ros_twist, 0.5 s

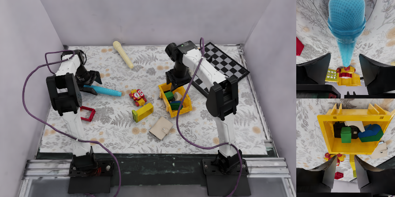R 372 -76 125, 3 -3 -100, -93 -36 -2, 42. L 416 322 47, -2 -10 -99, 98 -20 0, 70. Camera -174 35 950, 50 1 -87, -1 -100 -1

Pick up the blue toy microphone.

right_twist: {linear: {x: 0.000, y: 0.000, z: 0.000}, angular: {x: 0.00, y: 0.00, z: 0.00}}
right_gripper: {position: 0.042}
left_twist: {linear: {x: -0.004, y: 0.009, z: -0.006}, angular: {x: 0.00, y: 0.03, z: 0.03}}
left_gripper: {position: 0.071}
